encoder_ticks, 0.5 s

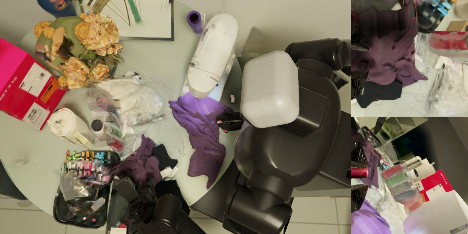R joints 40 -40 49 -100 -19 -56 -13, 159 -67 156, 87 48 -6, 41 -80 -44, 24. L joints 14 30 9 -136 -18 81 -73, 335 274 129, 32 -46 -83, -56 -80 23, 28. Camera 192 287 1258, 12 -26 -96, -90 -43 0
2501,1595,2611,913,1832,1410,1897,24,2202,2394,2156,503,1839,2968,1217,28

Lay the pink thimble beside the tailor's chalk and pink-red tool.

2534,1548,2586,910,1847,1392,1878,8,2162,2410,2155,558,1792,2958,1175,27
